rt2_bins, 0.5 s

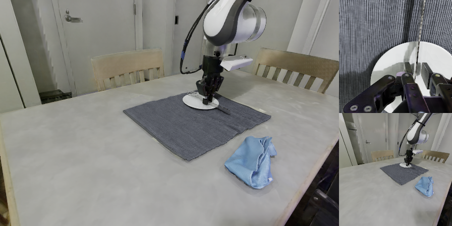R 600 -37 28, -1 0 -100, -3 100 0, 21. Camera 207 511 325, 65 -59 -48, -65 -76 5

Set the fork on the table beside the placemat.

0 127 128 128 128 128 128 194
